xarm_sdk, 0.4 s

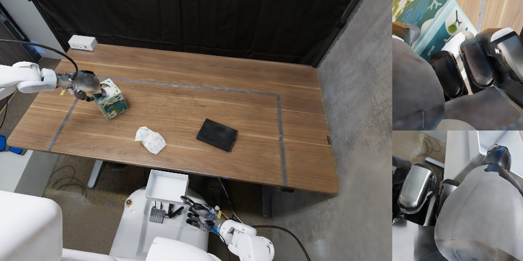R 203 -134 -8, 26 97 -1, 0 1 100, 71, tips -28 -129 243, -28 -216 242, -3 -143 149, 20 -139 146, 38 -146 136. L 564 326 119, 19 24 -95, 77 -64 0, 13, tips -17 149 236, -19 170 236, -4 148 150, 15 150 144, 34 154 132. Camera 31 -214 876, 50 8 -87, 16 -99 0
right.set_servo_cartesian([202.8, -134.5, -8.4, 90.7, 0.5, 165.0])
right.set_gripper_position(632)
right.move_thumb(-27.5, -129.2, 242.6)
right.move_index(-27.8, -216.0, 241.7)
right.move_middle(-3.0, -143.1, 148.9)
right.move_ring(20.3, -139.5, 146.1)
right.move_little(37.8, -145.6, 136.4)
left.set_servo_cartesian([564.0, 326.1, 118.9, -179.7, -18.0, 50.5])
left.set_gripper_position(116)
left.move_thumb(-17.3, 149.4, 236.2)
left.move_index(-18.9, 170.5, 236.3)
left.move_middle(-4.4, 148.3, 149.6)
left.move_ring(14.9, 149.9, 143.9)
left.move_little(33.6, 153.8, 132.3)

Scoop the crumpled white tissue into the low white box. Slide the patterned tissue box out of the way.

right.set_servo_cartesian([205.1, -91.4, -32.2, 90.2, 0.4, 164.9])
right.set_gripper_position(236)
right.move_index(-27.8, -215.7, 241.7)
left.set_servo_cartesian([568.5, 265.6, 122.7, -180.0, -17.9, 38.3])
left.set_gripper_position(0)
